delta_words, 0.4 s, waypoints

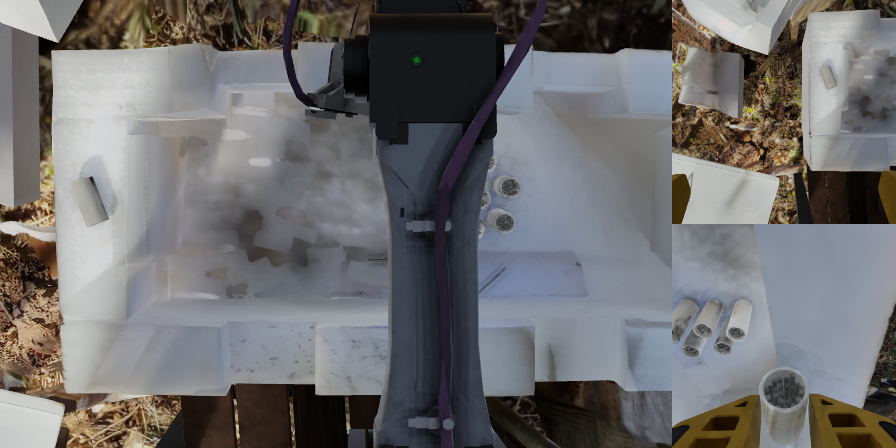R 82 717 30, 28 96 -4, 12 0 99, 20. L -313 480 -167, -2 88 48, 100 1 1, 93. Camera 869, -3 99 -10, 100 3 0

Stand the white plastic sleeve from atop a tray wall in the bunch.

R right 1 up 22 near 24 tipaway 4 cw 19 tipleft 11 close 12 L right 0
